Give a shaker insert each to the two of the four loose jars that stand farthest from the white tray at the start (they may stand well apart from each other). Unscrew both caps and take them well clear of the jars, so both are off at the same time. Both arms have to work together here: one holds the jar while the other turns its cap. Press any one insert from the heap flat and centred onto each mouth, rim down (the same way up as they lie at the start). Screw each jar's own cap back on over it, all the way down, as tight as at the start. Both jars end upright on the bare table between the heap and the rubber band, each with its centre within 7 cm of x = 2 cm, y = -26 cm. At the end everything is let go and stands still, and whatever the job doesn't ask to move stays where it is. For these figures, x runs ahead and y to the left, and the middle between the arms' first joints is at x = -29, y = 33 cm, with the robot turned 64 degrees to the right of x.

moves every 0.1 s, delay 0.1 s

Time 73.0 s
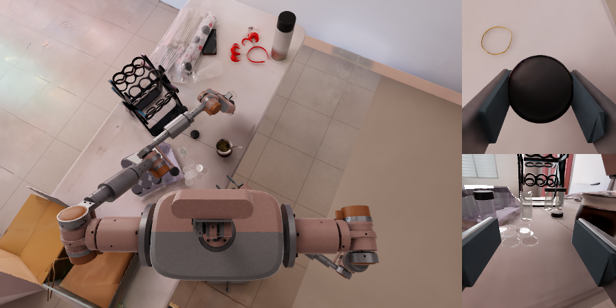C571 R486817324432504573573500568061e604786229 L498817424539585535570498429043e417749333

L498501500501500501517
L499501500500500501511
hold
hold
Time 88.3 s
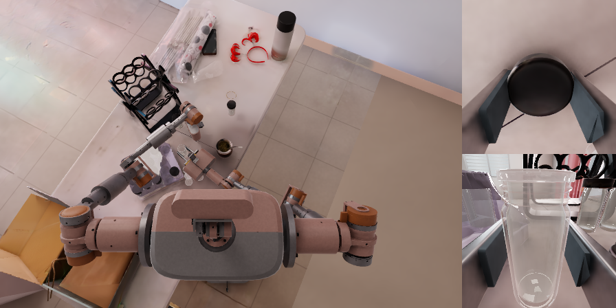C571 R434825367424505565565500576039e556783283 L449838391501600500542499409043e398762327

L500500500500500500460
L500494500
L500488500
L496474490500499500490
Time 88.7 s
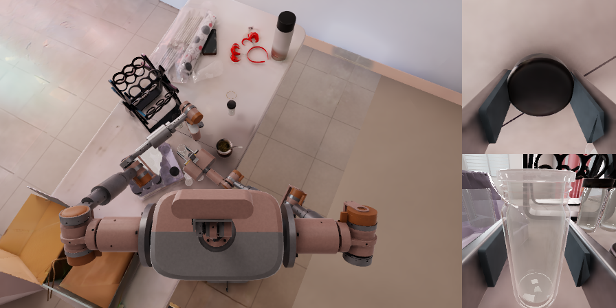C571 R434825367424505565565500576039e556783283 L449836391501600500542499409043e396762327

L492462480500497500490
L490458477e473502498
L489458476500498500490e474500499
L485463467500497500490
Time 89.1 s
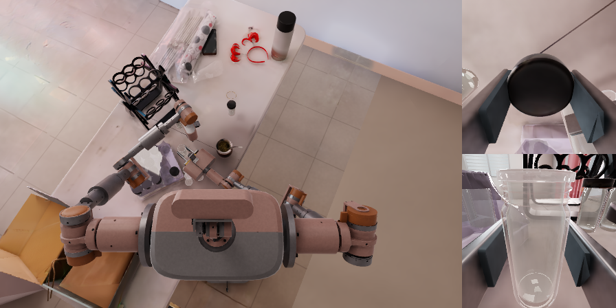C571 R434825367424505565565500576039e556783283 L445819382500600499546499411043e388764325

L482468458501497499490
L480471454500497500490
L481471454500497500490
L490483474
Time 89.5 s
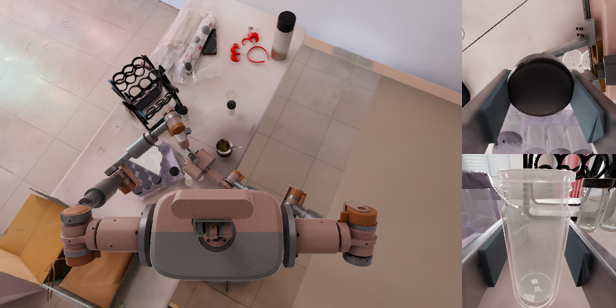C571 R434825367424505565565500576039e556783283 L437805364500600500551500414043e381767321

L497496493
hold
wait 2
L500504500503500499490
L499508500506500498490
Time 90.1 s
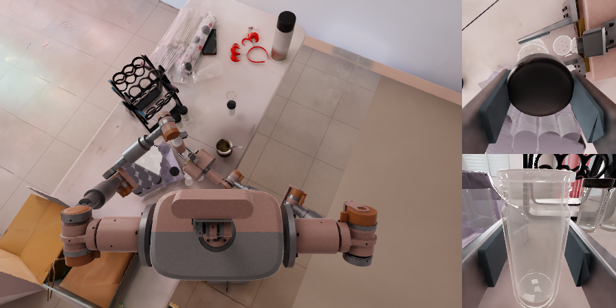C571 R434825367424505565565500576039e556783283 L436805362501600501551501414043e377769317

L499509499507501497490
L499510499507501497490
L499507499505500498490
L499507498505500498490
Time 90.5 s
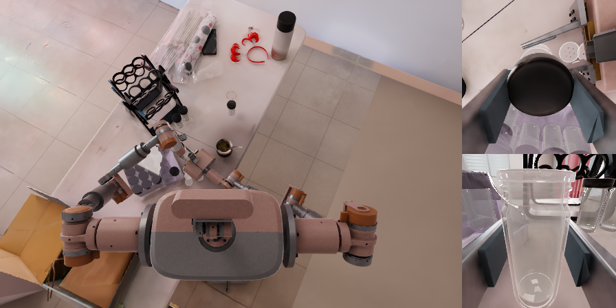C571 R434825367424505565565500576039e556783283 L436808362505599511551507414043e372773312

L500509499507500497490
L499510499507500497490
L499510498507500498490
L499507498505500499490e498509483
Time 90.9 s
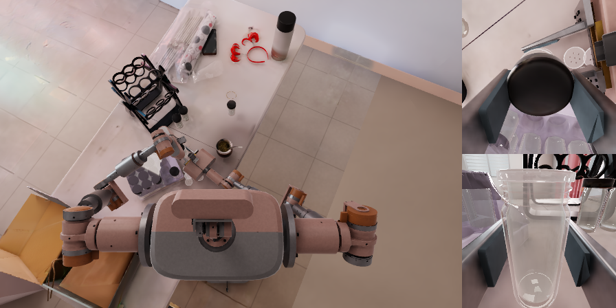C571 R434825367424505565565500576039e556783283 L436811362509598520551513415043e369775307

L500507499e503508488
L501508500
L500505500
L500502502
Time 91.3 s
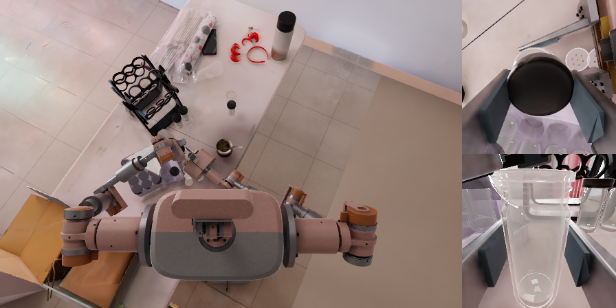C571 R434825367424505565565500576039e556783283 L436814362510597523551515415043e368777302

L502501505
L502501505
L502501505
L502501505499500500490e508502501
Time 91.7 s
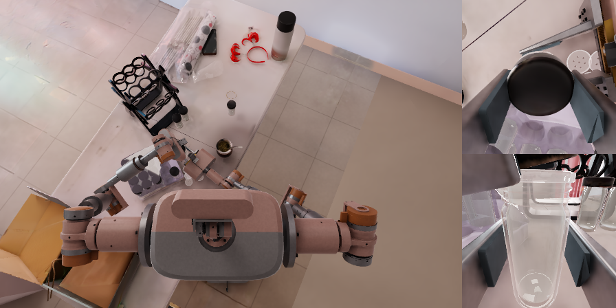C571 R434825367424505565565500576039e556783283 L436815363509597523551515415043e369777303

L502500505e509502501
L502500504
L500502502494500502490
L500502501489500504490
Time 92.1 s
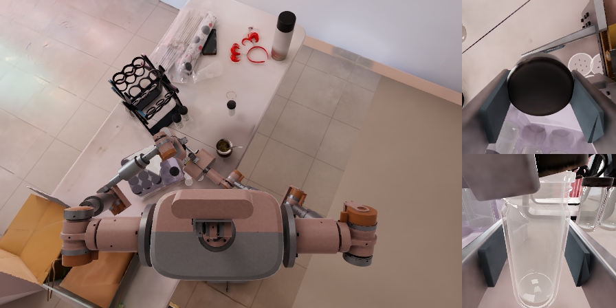C571 R434825367424505565565500576039e556783283 L437816364508598518550511414043e372777305

L501501502491499503490
L501501501494499503490
L500501500495500502490
L500501500495500502490
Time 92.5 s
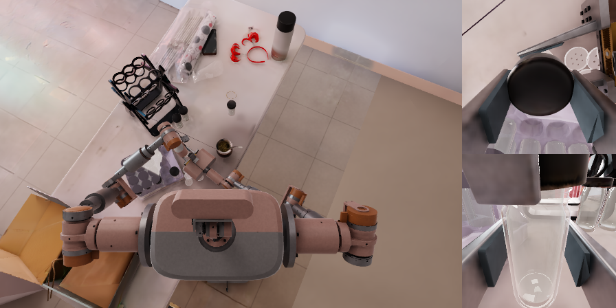C571 R434825367424505565565500576039e556783283 L437816364504600507550504414043e377775310

L499502500495500502490
L499502499495500502490
L500501500496500502490
L500501500
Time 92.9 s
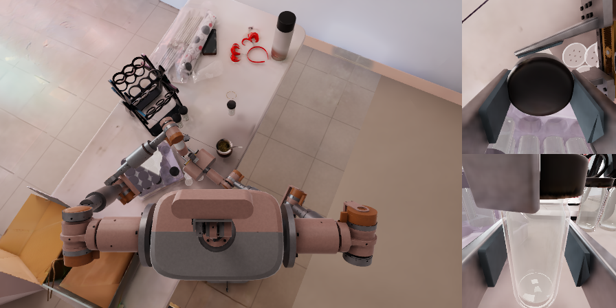C571 R434825367424505565565500576039e556783283 L437817364501600501550500414043e379774312

L500501500
L500502499
L500502499
L500502499
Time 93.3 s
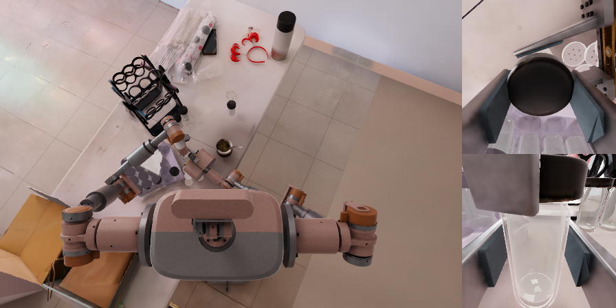C571 R434825367424505565565499576039e556783283 L437818364500600500550500414043e380773313

L500502499
L500502500500523500490
L500501500500546500490
L498500500500550500490
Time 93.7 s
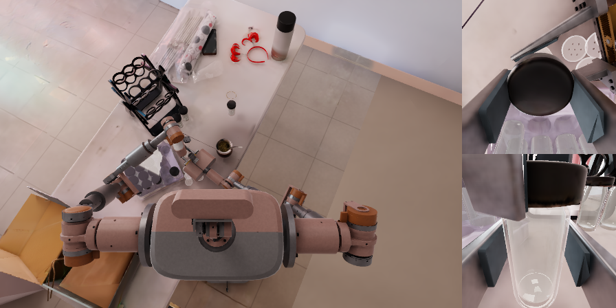C571 R434825367424505565565500576039e556784283 L437818364501600500517500401043e376771315

L498500501500550500490
L499500500500550500490e489488510
L499500500500549501490e494493506
L500500500500535500490
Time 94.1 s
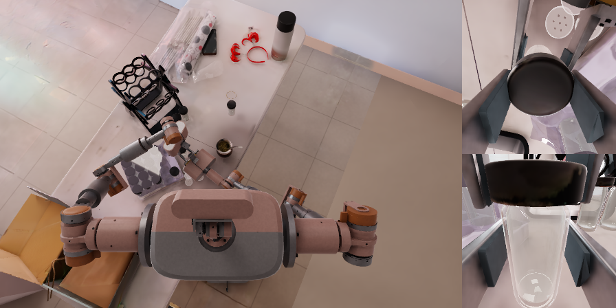C571 R434825366424505564564499576039e556784283 L437818364501600500442500418043e370765320

L500500500500523500490
L500500500500516500490e504505496
L500500500500511500490e508510492
L501501499500508500490
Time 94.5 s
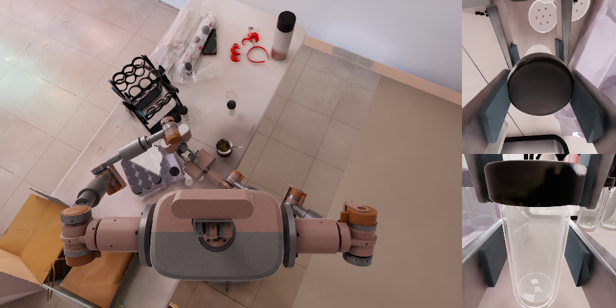C571 R434825366424505564565500576039e556784283 L437818364501600500423500437043e369764321

L500500499500508500490
L500500500500500500490
L500500500500500500490
hold
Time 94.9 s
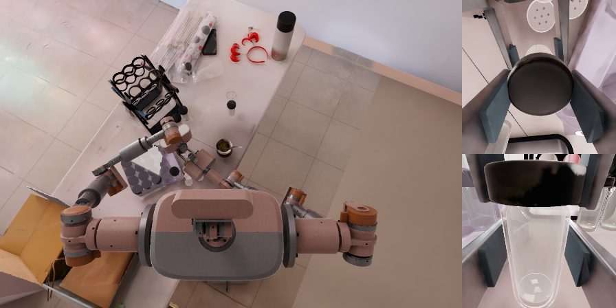C571 R434825366424505564565500576039e556784283 L437818364501600500422501438043e370765320

hold
hold
L500500500500501500514
L500500500500501500514
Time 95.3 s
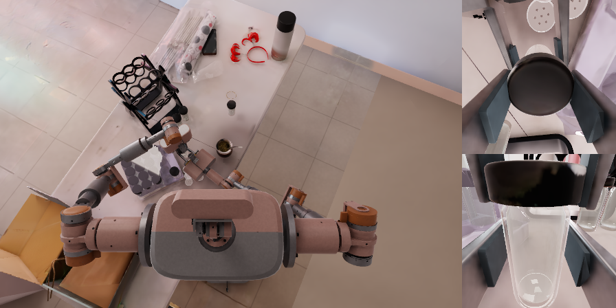C571 R434825366424505564565500576039e556784283 L437818364501600500421501439048e370765320

L500500500500500500509
hold
hold
hold
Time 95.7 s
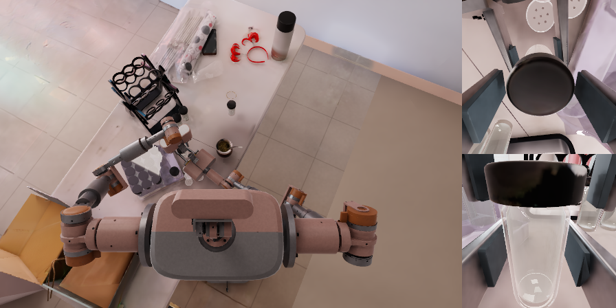C571 R434825366424505564565500576039e556784283 L437818364501600500421501439058e371767319

L500500500500476500500
L500500500500452500500
L501499499500448499500
L502500499500448499500
L502500499500447500500
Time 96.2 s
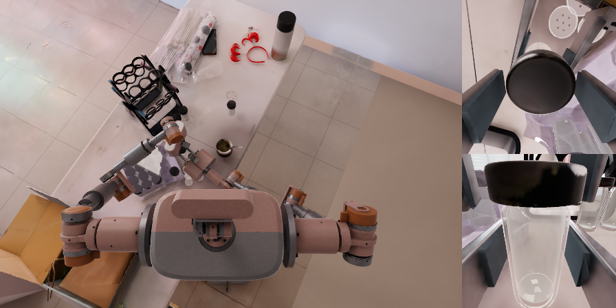C571 R434825366424505564565500576039e555784282 L436818364500600500487501401057e378772313

Re496501493 L502500499499447499500
Re496501492 L503500499501472491500
L504500500505495484500
L502499500506499482500
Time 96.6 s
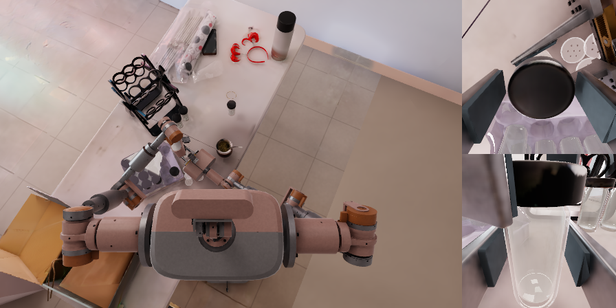C571 R434825366424505564564499576039e555784281 L437818364512599504532500405057e383779304

L501500500506500482500
L499500500504500490460
L498501499501499498460
L500500500500500500460
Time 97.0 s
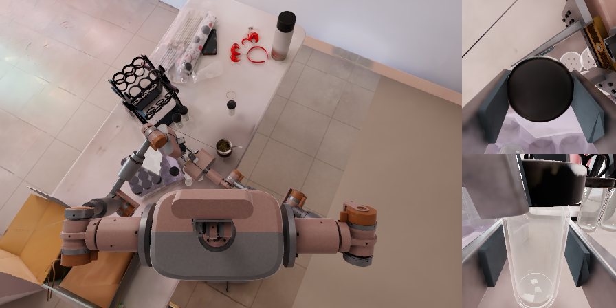C571 R434825367424505564564499576039e555784281 L437818364527596509533499406043e376782296

L500500500500500500460
L500500500500500500460
R500500500500500500522
R500500500500500500522
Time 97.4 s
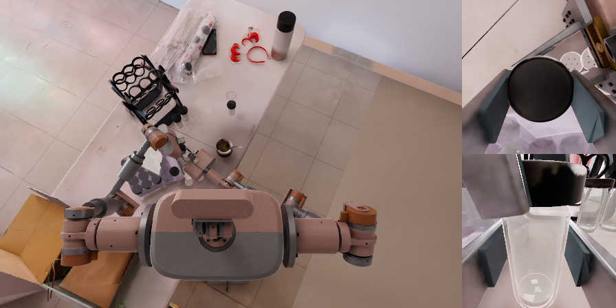C571 R434825367424505564564499576046e555784281 L437818364527596509533499406043e376782296

R500500500500500500515
hold
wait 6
R503501498e504502498
R511500492e514507491
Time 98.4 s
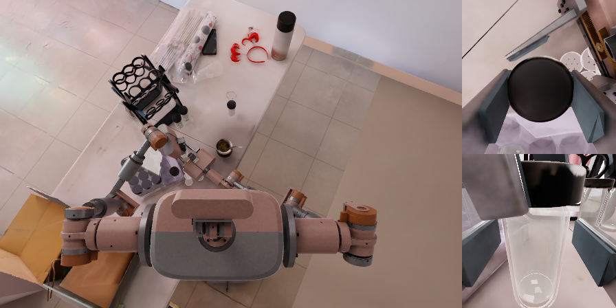C571 R434824366424504564564500576061e556784280 L437818364527596509533499406043e376782296

R521499485499500501500e527512482
R531498479e537515475
R536494474e543515469
R538492470e545512467
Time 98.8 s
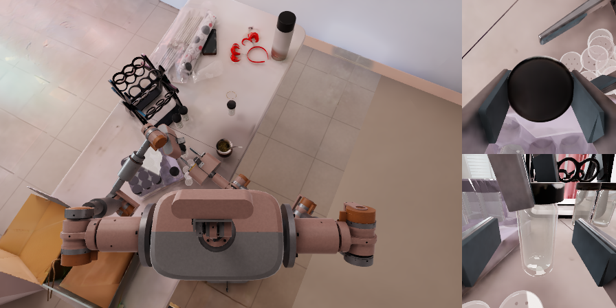C571 R444822358423504564564501577061e568789271 L437818364527596509533499406043e376782296

R535490470e542508468
R529490474e534505473
R519493483500500499500e522502483
R508498493e509501493
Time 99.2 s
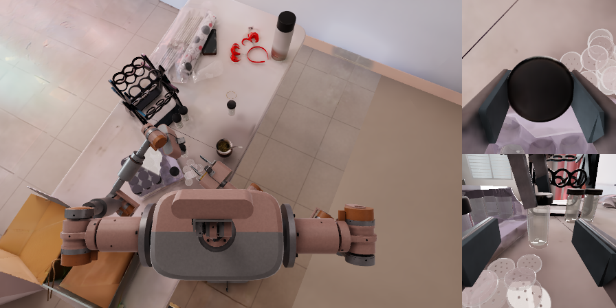C571 R456818347423504564564500577061e581792261 L437818364527596509533499406043e376782296

R502500499
hold
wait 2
L500494500
L500488500
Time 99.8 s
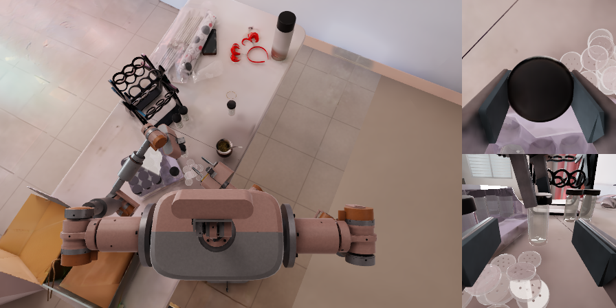C571 R456818347423505564564500577061e583792259 L437817364527596509533499405043e378781298

L513478517
L526471534
L519480525
L506493508
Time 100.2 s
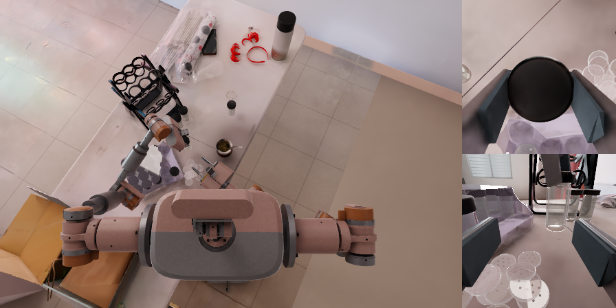C571 R456818347423505564564500577061e583792259 L444808373528596510533500405043e382778305

hold
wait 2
L502501502e501500501
L507502508500498499490e504498505
L513503516499496499490e509494510
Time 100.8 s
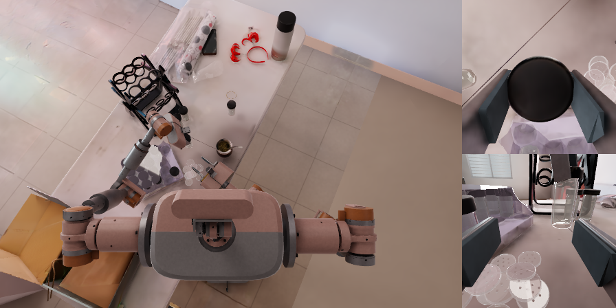C571 R456818347423505564564500577061e583792259 L445809374528596509534499406043e385777309

L519505524499494499490e514490516
L524506531499493499490e518487520
L528506535499493499490e521484523
L530505537499492499490e524480525
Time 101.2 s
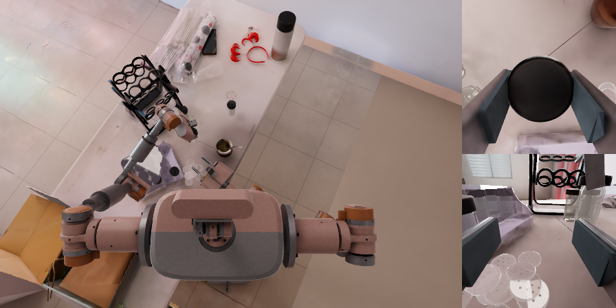C571 R456818347424505564564500577061e583792259 L455812386528595510543496410043e391772316

L531505538499491499490e525477526
L531505538499490500490e526474526
L529504537500491501490e527472525
L527502536500491501490e527471523
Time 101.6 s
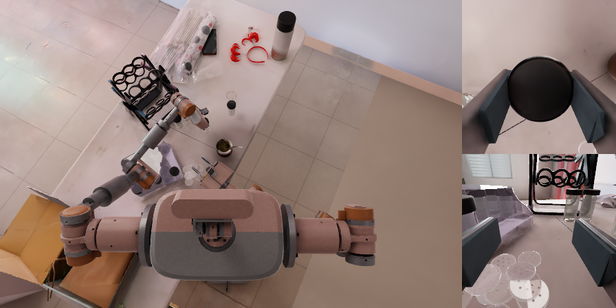C571 R456818347424505564564500577061e583792259 L468814401527595512556495417043e402762326

L524501533501491501490e526470521
L521500529501492501490e524471518
L516499525501493502490e522472515
L513498522501494502490e519475512
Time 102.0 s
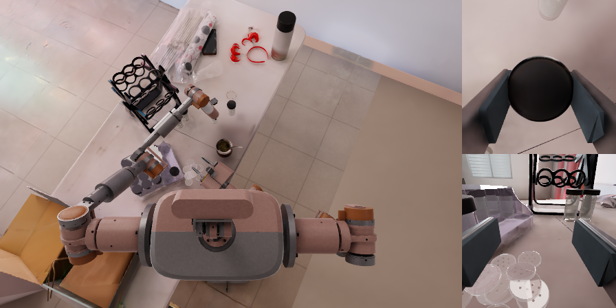C571 R456818347424505564564500577061e583792259 L476815413524596516566497425043e411751333

L510498517502495501490e516480509
L506498512501496501490e510486506
L503499507e507490504
L501499503e503496501
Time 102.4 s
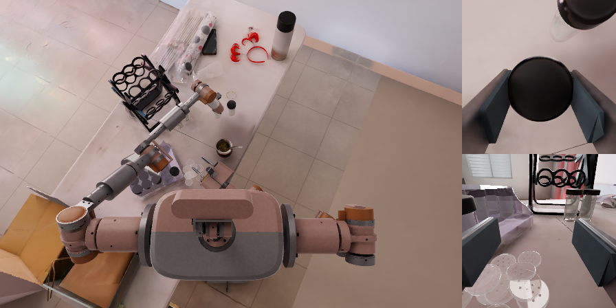C571 R456818347424505564564500577061e583792259 L479814418521596519570499429043e417744336

hold
hold
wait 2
L501506500
L500512500
